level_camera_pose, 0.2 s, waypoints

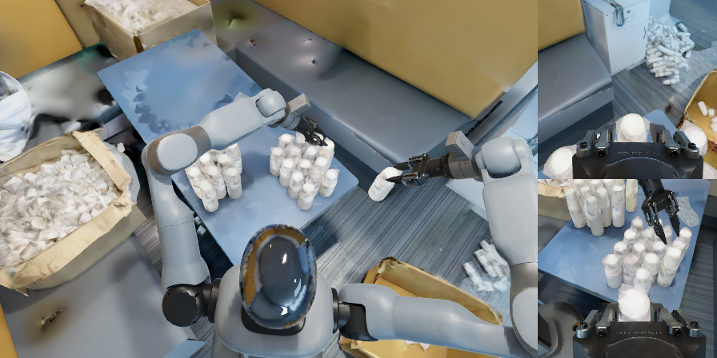R 372 830 457, -53 80 29, 48 0 88, 40. L 212 955 673, 68 72 10, 14 1 -99, 47. Camera 1170, 1 88 47, 100 -1 0
R593707364447580529548500588040 L553739418568572510514501401047

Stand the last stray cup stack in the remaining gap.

R593707364447580529548500588024 L554739418570571510514500401046
